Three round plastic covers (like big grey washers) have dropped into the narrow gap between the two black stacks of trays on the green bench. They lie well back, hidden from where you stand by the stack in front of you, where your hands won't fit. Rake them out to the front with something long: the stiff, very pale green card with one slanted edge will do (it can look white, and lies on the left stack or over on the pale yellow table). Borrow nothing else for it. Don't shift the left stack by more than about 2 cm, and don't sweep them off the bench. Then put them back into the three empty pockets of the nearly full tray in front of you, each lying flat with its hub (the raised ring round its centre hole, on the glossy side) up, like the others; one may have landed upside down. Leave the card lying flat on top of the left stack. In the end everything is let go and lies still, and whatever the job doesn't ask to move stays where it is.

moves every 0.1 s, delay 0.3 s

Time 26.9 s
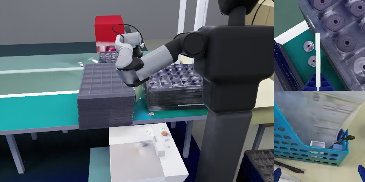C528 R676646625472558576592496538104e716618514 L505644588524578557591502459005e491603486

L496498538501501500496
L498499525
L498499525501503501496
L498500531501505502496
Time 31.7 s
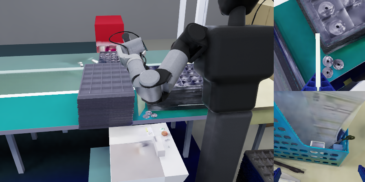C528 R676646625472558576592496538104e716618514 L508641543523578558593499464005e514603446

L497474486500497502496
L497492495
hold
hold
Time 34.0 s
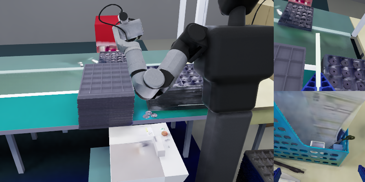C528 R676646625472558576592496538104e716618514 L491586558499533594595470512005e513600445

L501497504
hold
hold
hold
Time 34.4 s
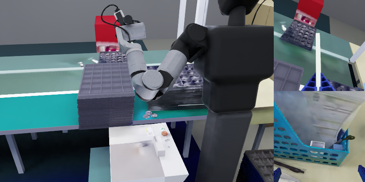C528 R676646625472558576592496538104e716618514 L487580564490520597590459518005e512601446

hold
L498499500500500499496e500500500
L491500500501497497496e500499499
L480501500503493494496e502499498
L470503499505490491496e505499496
L461505496506487488496e506499495
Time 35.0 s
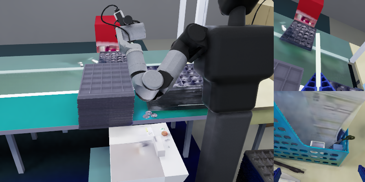C528 R676646625472558576592496538104e716618514 L486580564489520597589458518005e513601446

L454509492507484486496e507499494
L448512488509483486496e508498493
L445516483510482486496e509497492
L442520477511481485496e510497491
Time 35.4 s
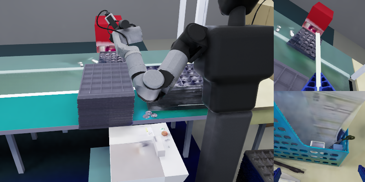C528 R676646625472558576592496538104e716618514 L473581563476514596578444528005e514601445

L444524472511481486496e511497491
L448527466511482488496e512496491
L454530462512483489496e513496490
L460532458512485490496e514495490
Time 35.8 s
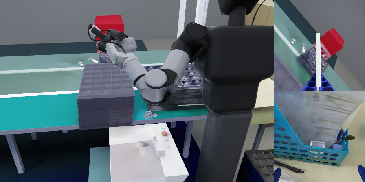C528 R676646625472558576592496538104e716618514 L451586556454506588556425535005e518600442

L470534457511488492496e514495490
L479535455511490493496e515494490
L489536457510493493496e515494490
L500536460508497494496e515494491
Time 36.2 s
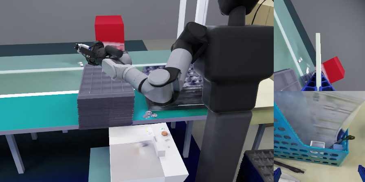C528 R676646625472558576592496538104e716618514 L433597541436499576537412530005e523599438

L509536463508500494496e515494492
L517536467507502494496e515494492
L523536470506504493496e514494493
L528535473505506491496e514493493
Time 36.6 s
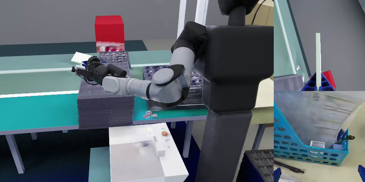C528 R676646625472558576592496538104e716618514 L430610524430494571526405518005e529596434

L531533476504507490496e513493494
L533529480503507491496e512494495
L532526482502507491496e511494496
L530522485502507491496e509495496
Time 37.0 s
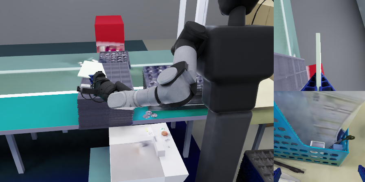C528 R676646625472558576592496538104e716618514 L441624514435494576516402506005e535594431

L525518487502505492496e507496497
L519513491501504494496e506497498
L511508494500502497496e503498499
L503503497e501499499
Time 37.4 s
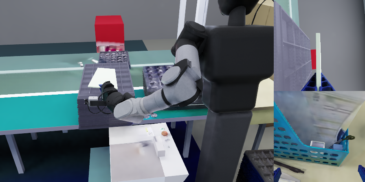C528 R676646625472558576592496538104e716618514 L454633507443498582504400501005e539592430

L500501498
hold
hold
hold
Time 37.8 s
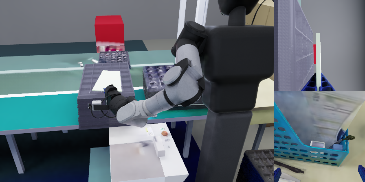C528 R676646625472558576592496538104e716618514 L458636506445500584500400500005e540592429

L499502499
L500504499
L500505500
L500505500
L500505500
L500506501
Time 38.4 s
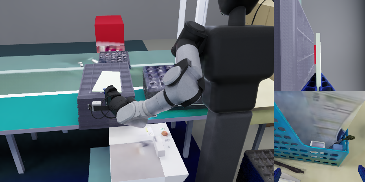C528 R676646625472558576592496538104e716618514 L458637505445500583500400500005e540592429

L500506501
L501505501
L501505500
L500505500
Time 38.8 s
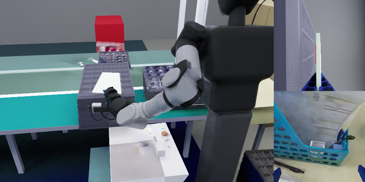C528 R676646625472558576592496538104e716618514 L458638505445500583500400500005e540593430

L500506501
L500505501
L501505501
L500505500
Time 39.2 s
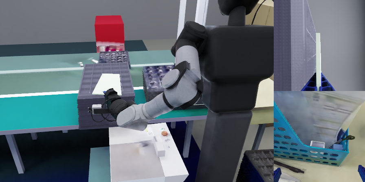C528 R676646625472558576592496538104e716618514 L458641505445500583500400500005e539595430

L500504501
L500504501
L501504501
L501504500
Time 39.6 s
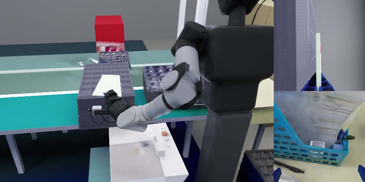C528 R676646625472558576592496538104e716618514 L458642505445500583500400500005e539596431

L500504500
L500504501
L501504501
L501503501
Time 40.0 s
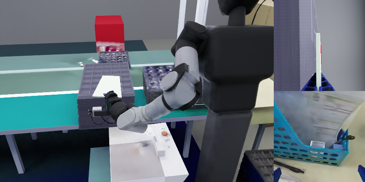C528 R676646625472558576592496538104e716618514 L458644505445500583500400500005e539597431

L500504500
L500505500
L500506500
L500500500500500500496
